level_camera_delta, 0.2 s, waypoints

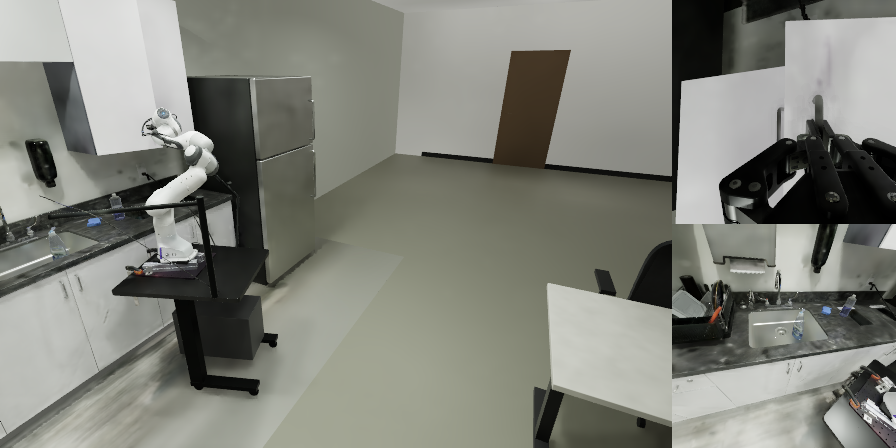R -1204 383 2509, -54 38 75, -81 1 -59, 9. Camera 972, 0 39 92, 100 0 0

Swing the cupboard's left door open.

R547493407503508504491
